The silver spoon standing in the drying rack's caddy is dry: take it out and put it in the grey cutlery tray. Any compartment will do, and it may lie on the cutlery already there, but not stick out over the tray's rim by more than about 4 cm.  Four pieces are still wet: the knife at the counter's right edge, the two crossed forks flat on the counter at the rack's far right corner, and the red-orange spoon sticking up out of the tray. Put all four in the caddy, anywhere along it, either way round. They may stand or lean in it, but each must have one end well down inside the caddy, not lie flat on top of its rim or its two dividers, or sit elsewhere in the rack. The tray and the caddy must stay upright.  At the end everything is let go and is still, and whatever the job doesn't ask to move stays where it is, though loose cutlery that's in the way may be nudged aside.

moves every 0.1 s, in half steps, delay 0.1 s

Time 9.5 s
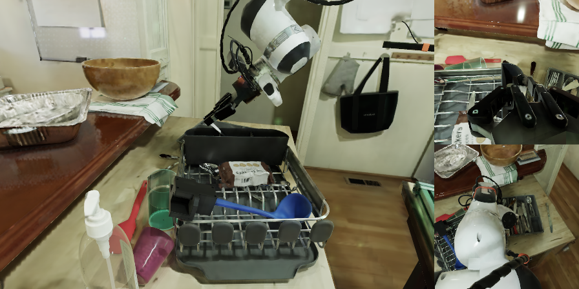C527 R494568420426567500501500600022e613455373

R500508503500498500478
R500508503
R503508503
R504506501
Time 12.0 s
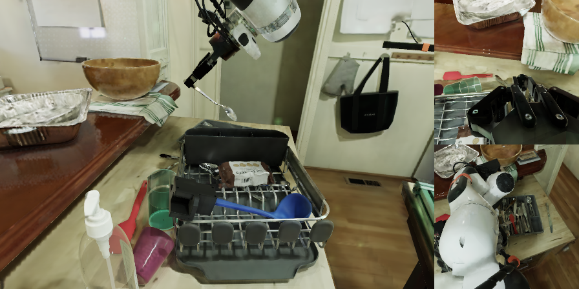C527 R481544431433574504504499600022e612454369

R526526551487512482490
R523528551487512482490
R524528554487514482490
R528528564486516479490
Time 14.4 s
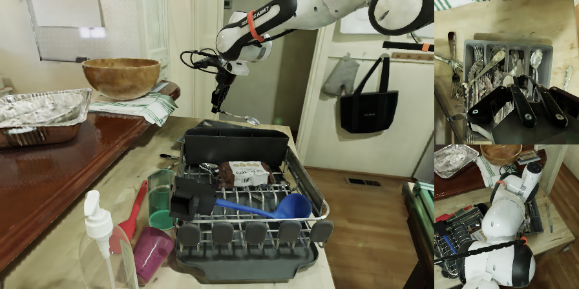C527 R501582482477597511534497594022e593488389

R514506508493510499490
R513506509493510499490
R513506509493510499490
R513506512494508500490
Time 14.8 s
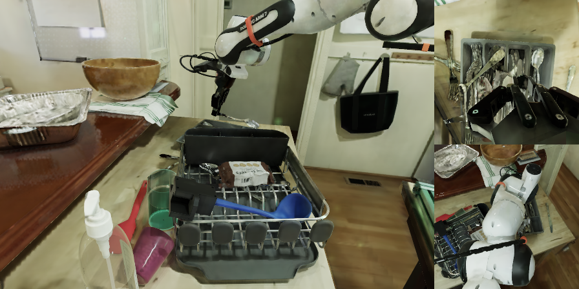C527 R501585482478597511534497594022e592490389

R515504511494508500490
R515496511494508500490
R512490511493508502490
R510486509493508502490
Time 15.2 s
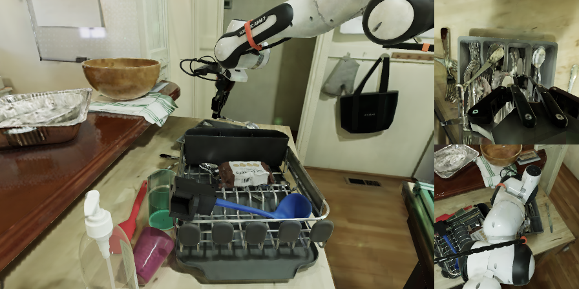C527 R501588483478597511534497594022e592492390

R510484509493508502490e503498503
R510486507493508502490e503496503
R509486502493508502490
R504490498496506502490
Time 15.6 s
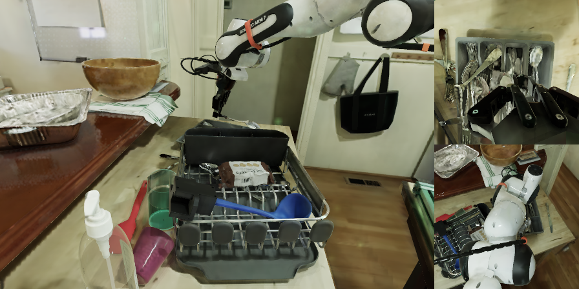C527 R502587484478597510536498593022e592492390

R503496494
R501498493
R503498494
R503498497
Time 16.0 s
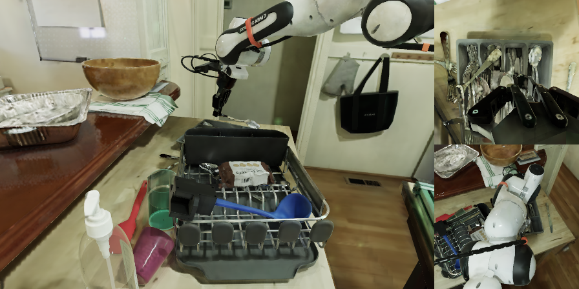C527 R502586484478597509538500592022e592492390

R503498497
R503498497
R501498496
R501498496
R501498496
R503500497
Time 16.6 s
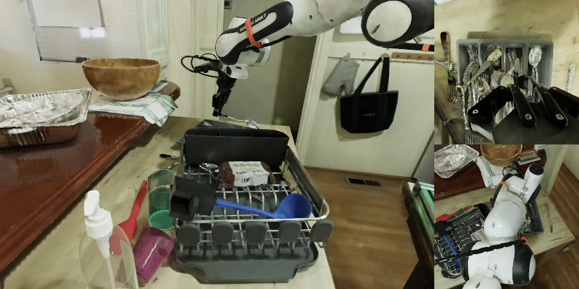C527 R502586484478597509538500592022e592492390

R504500498
R504500498
R504500498
R503498497
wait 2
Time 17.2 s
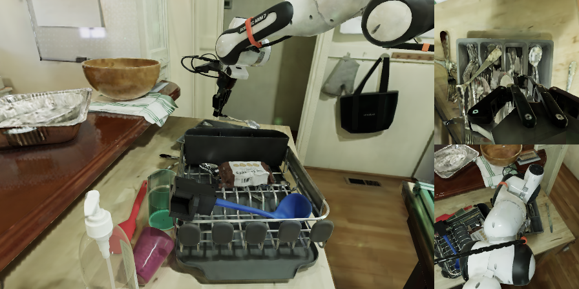C527 R502586484478597509538500592022e592492390

hold
hold
hold
hold
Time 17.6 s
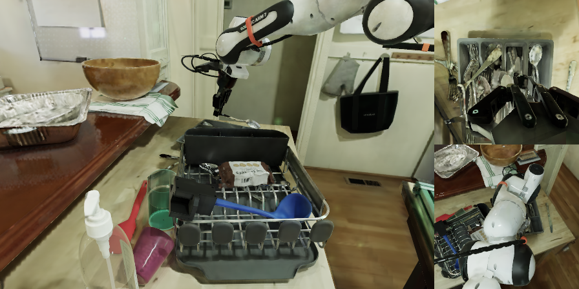C527 R503586484478597509538500592022e592491390

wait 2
R499522501
R497540503
R497542503
R493548507
R489550509
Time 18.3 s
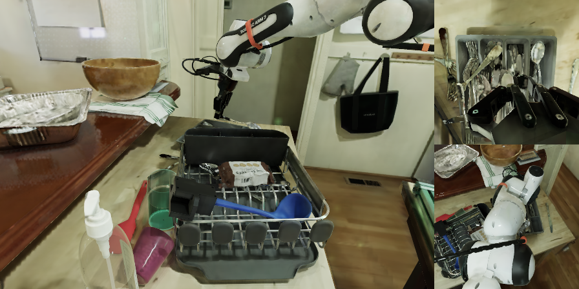C527 R504589483479597508539501592022e592492390

R488548510
R488544510
R486538512
R486532512
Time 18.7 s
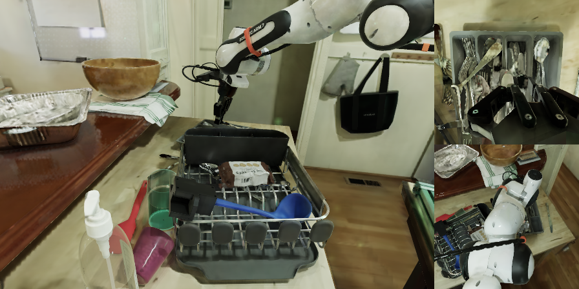C527 R504595482480598508539500592022e591494390

R485530513
R485530513
R485530513
R484526515502496504490
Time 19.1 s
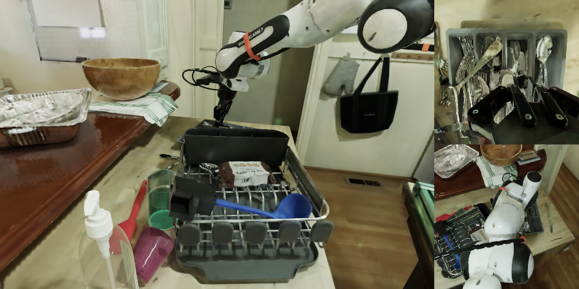C527 R504597482480598508539500592022e591495390

R485522516502496504490
R484516518502496504490
R484512518503496506514
R482510519503496506514
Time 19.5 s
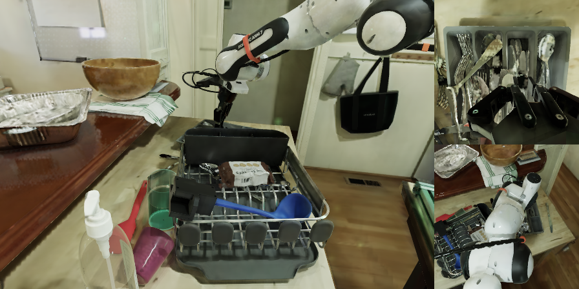C527 R504599482480598508540501592022e591496391

R484512518503496506514
R485510516502496504509
R485506513
R486498512
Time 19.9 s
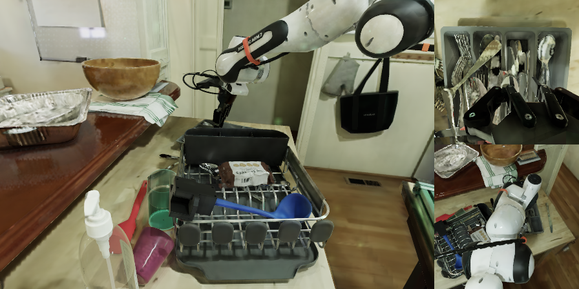C527 R504600483479597508539501592035e591498391

R489494506
R492494500
R498496496
R503498494
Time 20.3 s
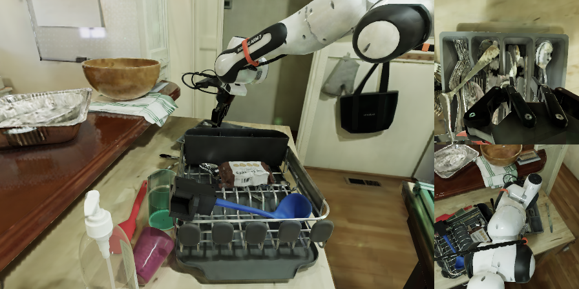C527 R502600485477597509538500593035e591500393

R505500494
R505500494
R505500494
R505500494
R504500496
R506500497
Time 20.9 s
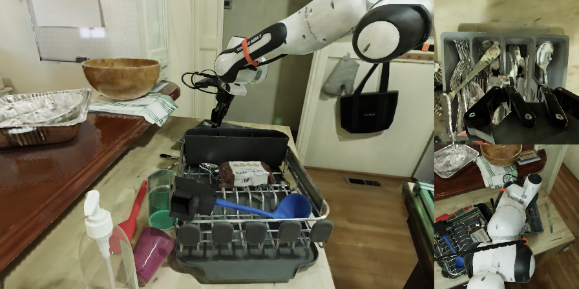C527 R502600484477597509538500593035e591500393

R504498498
R504498498
R504498498
R504498498
R504498498
R504498498
R504498498
R504498498
R503498500
R501496499
R501496499
R500496497
hold
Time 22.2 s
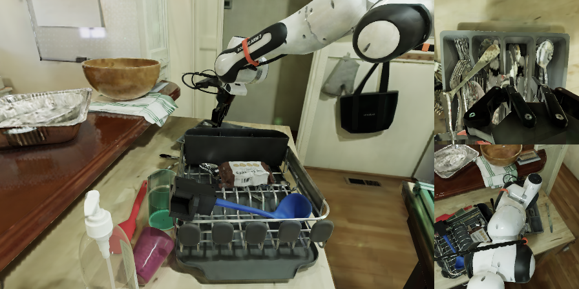C527 R502600484478597508538501593035e591500392

hold
hold
hold
hold
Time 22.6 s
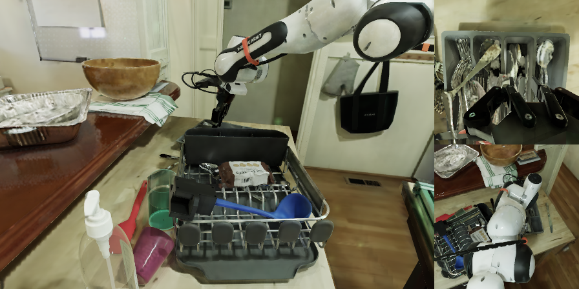C527 R502600484478597508538501593035e591499392

hold
R503466497501500499519
R504430493501498499519
R518406462500492497517
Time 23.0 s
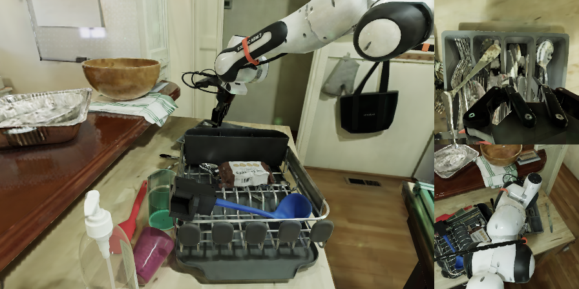C527 R502599484478597509538500593041e591498392

R531396434498484496509
R547422410498478493500
R558454398498476490500
R564480395498474490500
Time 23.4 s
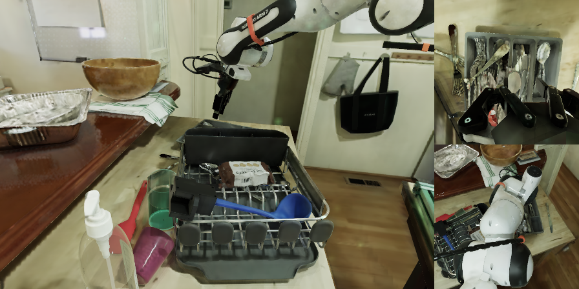C527 R505584475478597506531501595055e593484386

R553496421501480493500
R547502432504480496500
R541500440506480497500
R536498446506480497500
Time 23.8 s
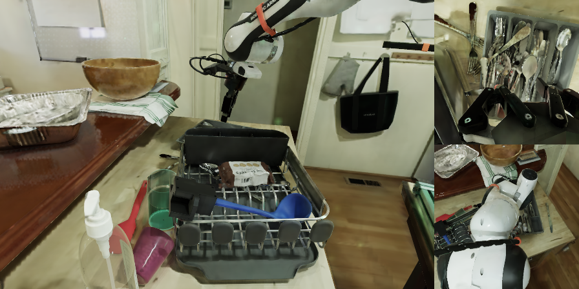C527 R511584464481598502524502597055e596474380

R529496453506482497500
R522494461504484498500
R513492477506488500500
R509494484507490501500
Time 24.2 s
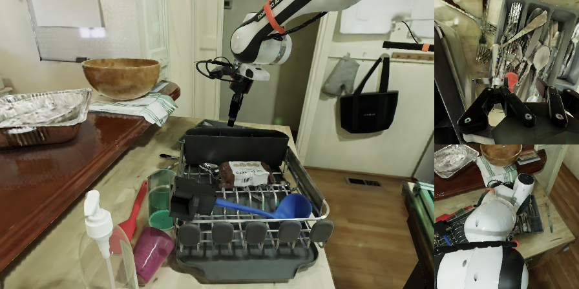C527 R516584455483599500517503598055e599468376

R505494488507490501500
R504496490507490501500
R501494490507490501500
R500494492507490501500
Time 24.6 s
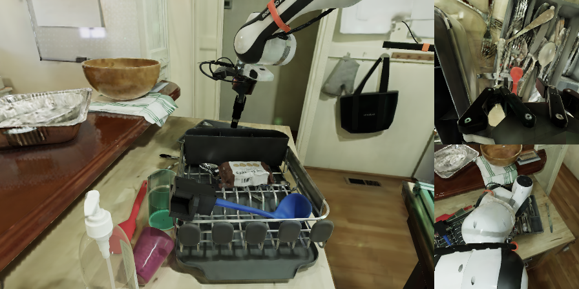C527 R518584453484599500515503599055e600466374

R500494492507490501500
R498494496507490501500
R494494500506492503500
R492494506506492503500
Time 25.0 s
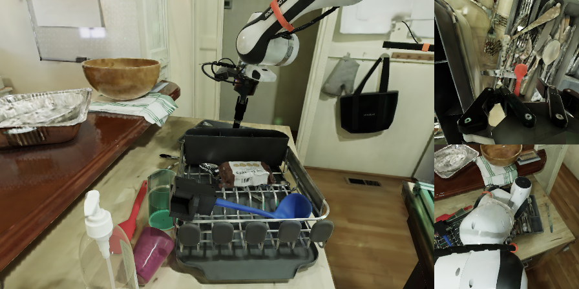C527 R519584450484599499513503599055e601464373

R491494510506494503500
R489494512506494503500
R489494512506494503500
R491496510506496503500
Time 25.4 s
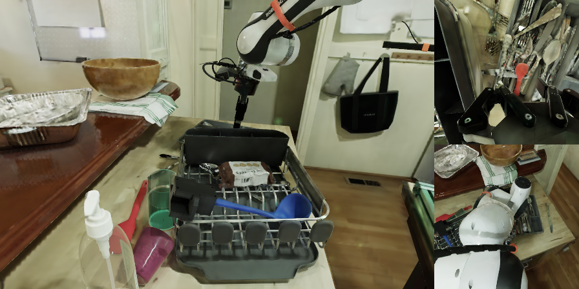C527 R519584450484599500512502599055e602464373

R493498510
R496498507
R499500504
hold
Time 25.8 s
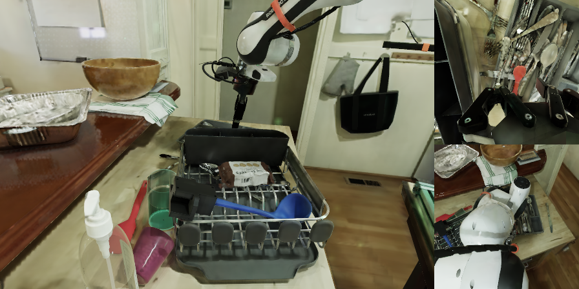C527 R518583451483598502510500599055e602464373

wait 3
R493524502
R490542502500502500500
R492546503
R490556505501504499500
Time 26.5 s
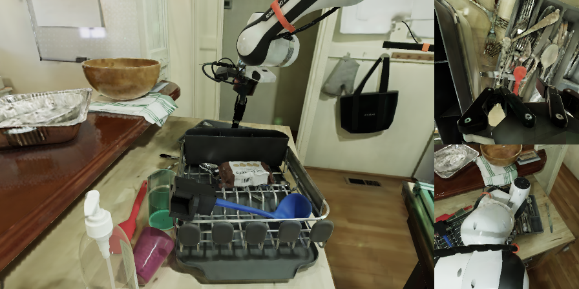C527 R518585450483598502510500599055e601464374

R489558506
R486554506
R485548508499506501500
R482540508499506501500
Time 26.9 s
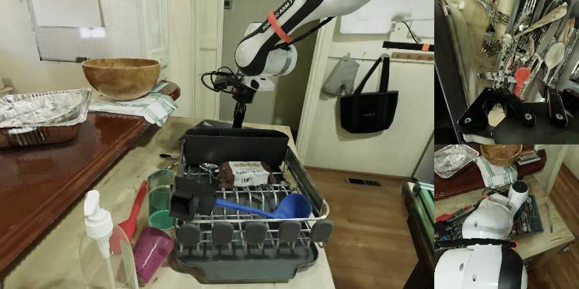C527 R518591450484599502510499600055e599467375

R482534511499508501500
R479532511499506501500
R479532511499508501500
R478534509497508503500
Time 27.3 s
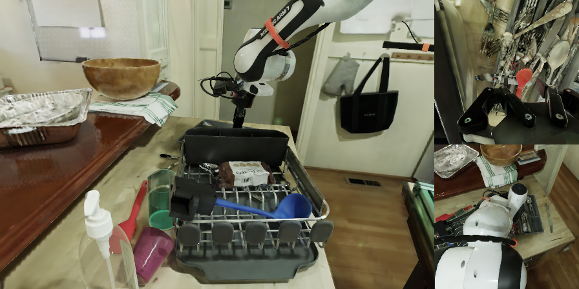C527 R518594450484599502510499599055e598469376

R479530511497508503500
R482526511499506501500
R482520511499506501500
R483516509499506501460
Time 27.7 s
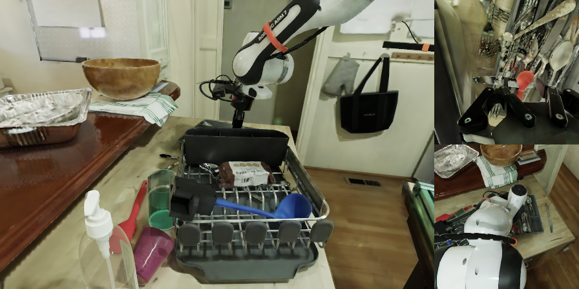C527 R517597450484599502511500599055e597470376

R483514509499506501460
R485514508499506501460
R488514508499506501460
R492512506500504500465
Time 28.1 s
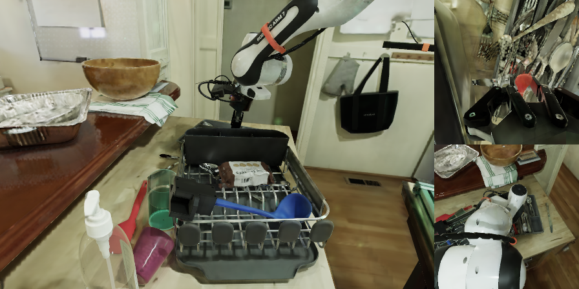C527 R516597451483599502512500599032e596471377

R496508504500502500471
R497504500500502500471
R500502500500500500471
hold
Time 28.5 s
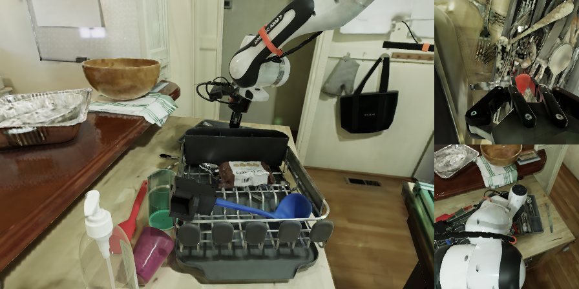C527 R515599452483599502514500599029e595473377

hold
hold
hold
hold
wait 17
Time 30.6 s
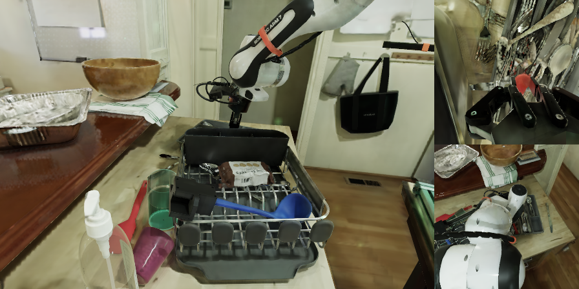C527 R515599452483599502513500599029e595473377

hold
hold
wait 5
R500472497
R500446497
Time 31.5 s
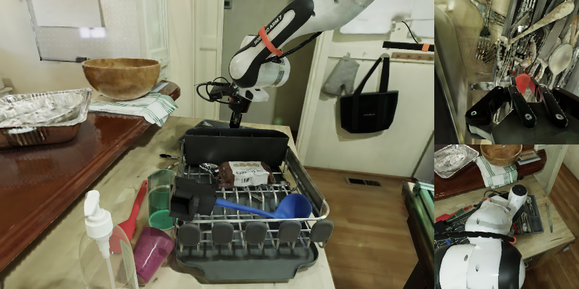C527 R515599452483599502513500599029e595473377

R498408496
R500378492499500501490
R496358483497498506490
R493350475498498509490
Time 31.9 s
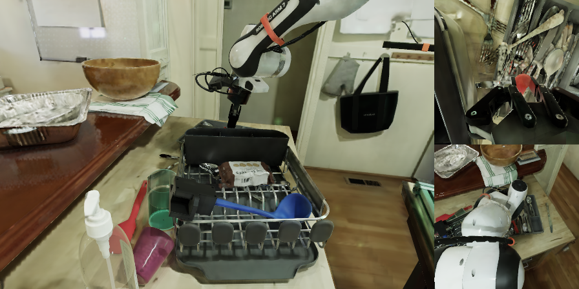C527 R513589451481598502512500599029e598469375

R486352460499494513490
R479356446501490517490
R472364433501488523490
R464368424500484527490
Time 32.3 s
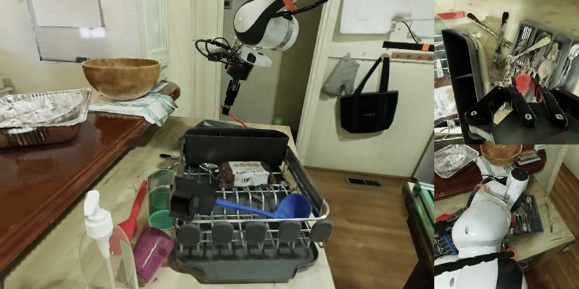C527 R508568447473596502509501600029e605460370

R464376412500484530490
R466384407503486532490
R482414410504488528490
R498444417504492522490
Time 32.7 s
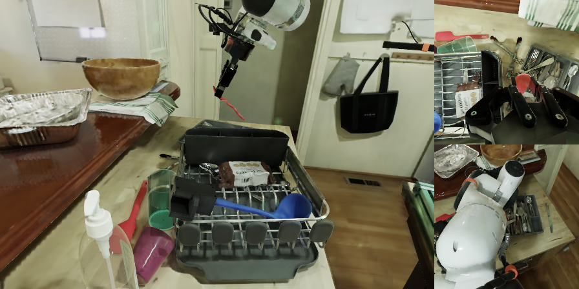C527 R501551435460591498501502600029e613452365

R507466430504494517490
R512478446503496511490
R511480461503498508490
R509482470503498508490
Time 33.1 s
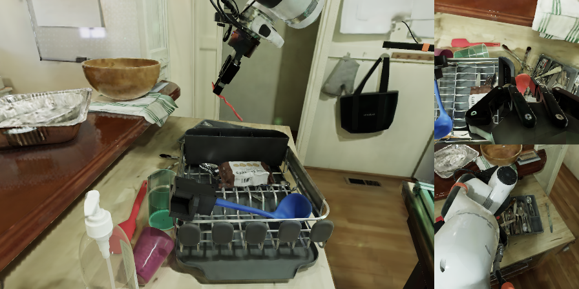C527 R501547424453588497497502600029e620448361

R506482476503498508490
R505484480502500507490
R505484480502500507490
R503484481503500506490
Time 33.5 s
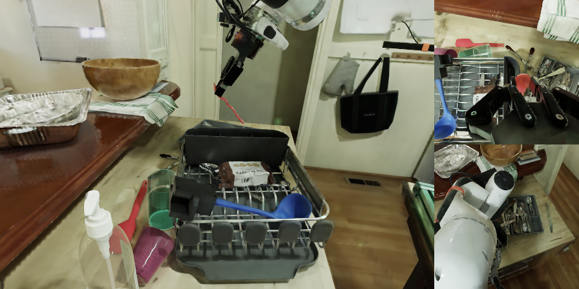C527 R502547420451587497496502600029e622446359

R502482480503500506490
R501482484503500506490
R501482490503500506490
R500482497
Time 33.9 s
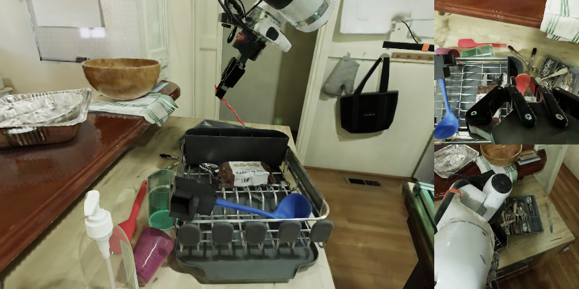C527 R502547417450587497496501600029e623445358

R499482501
R497482503
R497482503
R497484500
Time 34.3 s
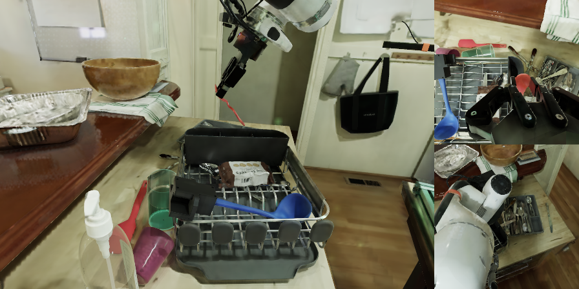C527 R502547416449586497496501600029e624445358

R500490500
R501494501
hold
R502502504
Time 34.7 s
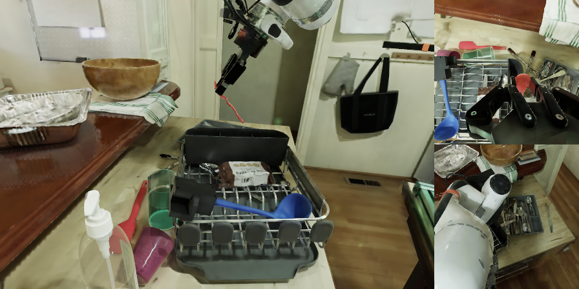C527 R502545416448586498496500600029e625445357

R500502503
hold
hold
hold
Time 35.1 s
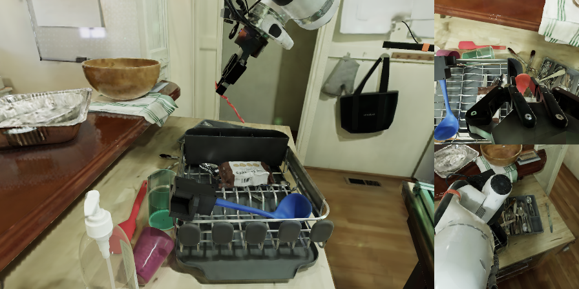C527 R502545416448586498496500600029e625445358

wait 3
R501524501
R503548503
R503572503
R504588504
R503596506
R502590507
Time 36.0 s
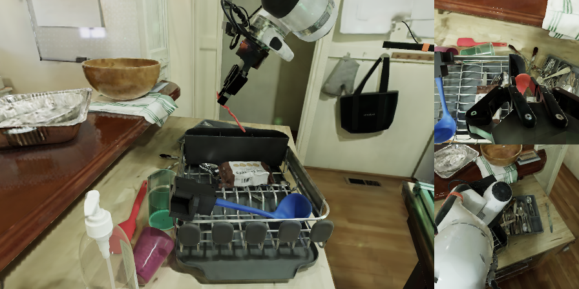C527 R504553416448585497496501600029e622446359

R499568507
R496556507
R495544506
R495540506
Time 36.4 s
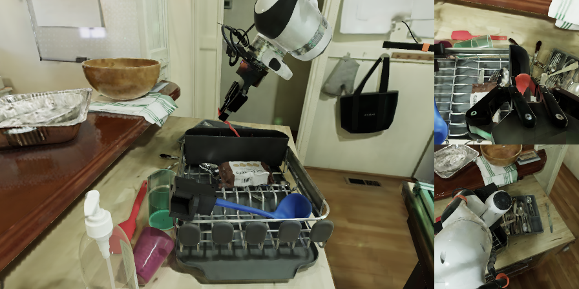C527 R505564416449586497496501600029e618448360

R495536506
R495532506
R495530506
R493528505
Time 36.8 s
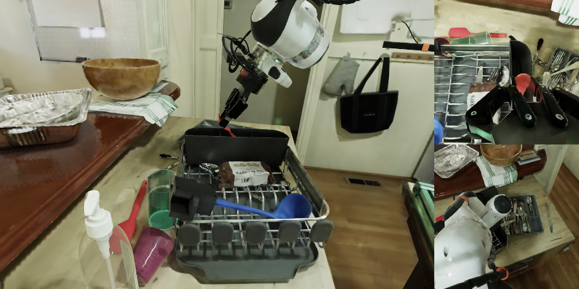C527 R505569416449586497496501600029e615450362

R493526505
R493526505
R492520506
R492516506
